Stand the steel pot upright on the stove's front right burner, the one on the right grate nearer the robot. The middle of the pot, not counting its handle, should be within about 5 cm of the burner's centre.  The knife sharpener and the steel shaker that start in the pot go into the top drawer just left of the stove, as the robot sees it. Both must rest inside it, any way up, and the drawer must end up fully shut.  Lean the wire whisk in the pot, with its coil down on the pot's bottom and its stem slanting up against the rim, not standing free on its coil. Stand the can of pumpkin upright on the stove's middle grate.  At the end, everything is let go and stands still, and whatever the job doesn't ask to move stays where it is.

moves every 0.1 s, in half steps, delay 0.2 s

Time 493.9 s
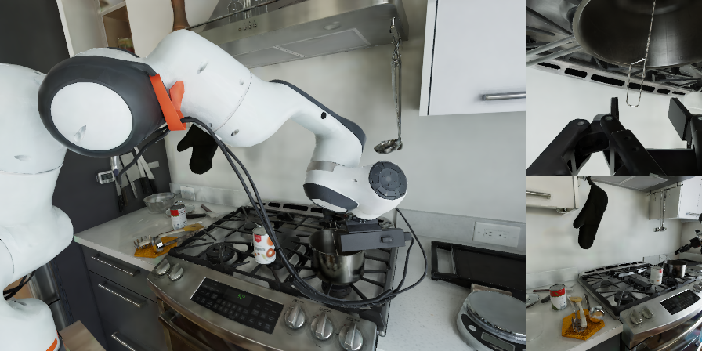C514 R552577424503560580400504500060e448490337

R475452465476502508519
R479484479485502508510
R482504487489500508500
R484514492491500509500
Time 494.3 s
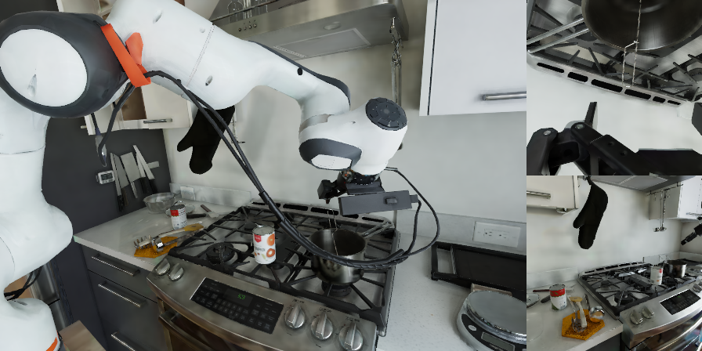C514 R551564419503569572400504501089e440482338

R487510494493500510500
R488506496494500508500
R492502498495500506500
R496498500
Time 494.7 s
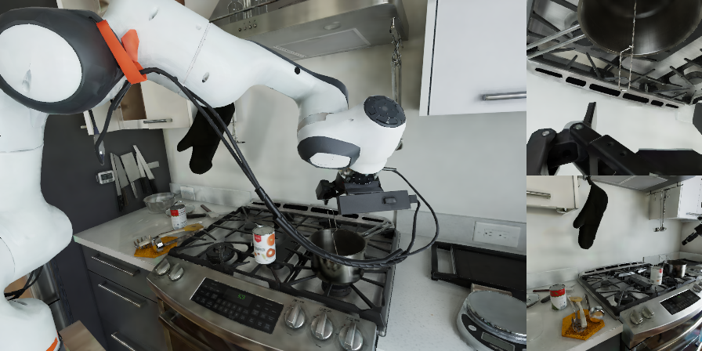C514 R549567417501571570400501500089e439482339

R500494500
R502492501
R504494500
R504496500
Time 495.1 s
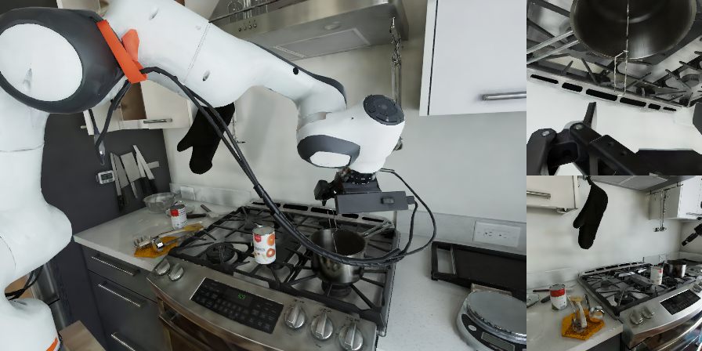C514 R548566417500572569400500501089e439482339

hold
hold
hold
hold
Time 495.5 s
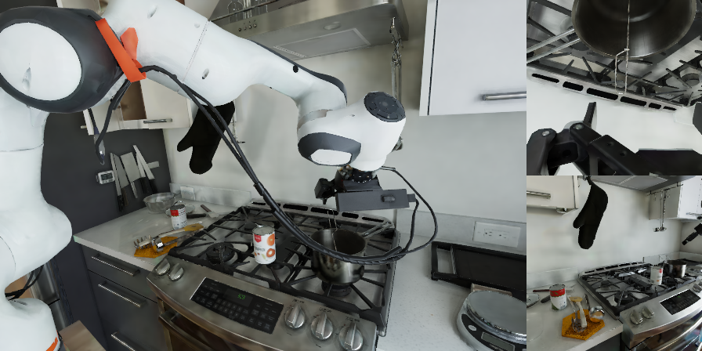C514 R549566417500572569400500501089e439482339

hold
hold
hold
hold
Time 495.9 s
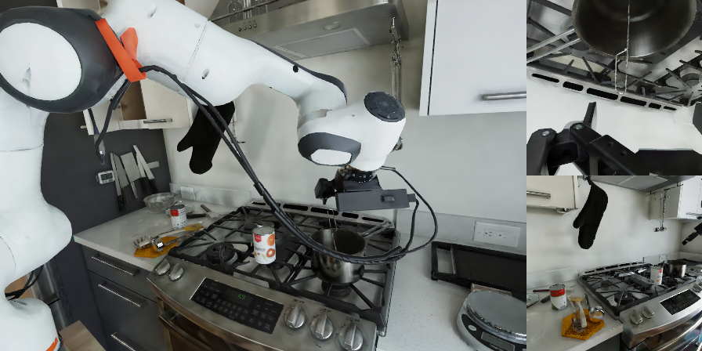C514 R549566417500572569400500501089e439482339

hold
hold
hold
hold
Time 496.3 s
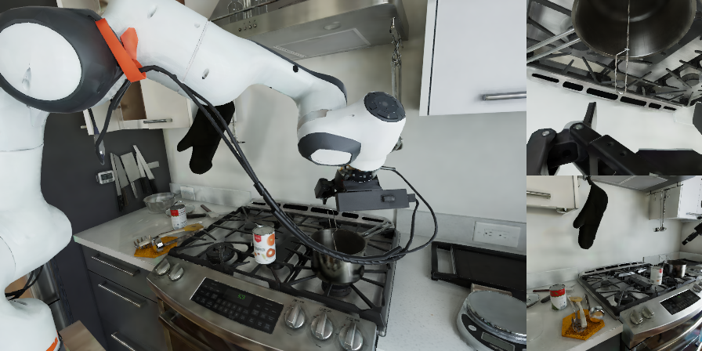C514 R549566417500572569400500501089e439482339

hold
hold
hold
hold
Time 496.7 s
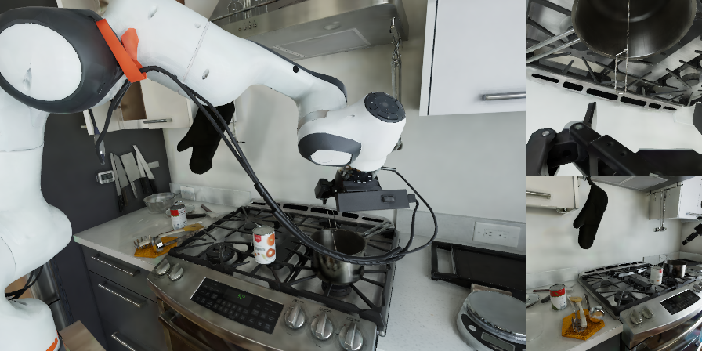C514 R549566417500572569400500501089e439482339

done
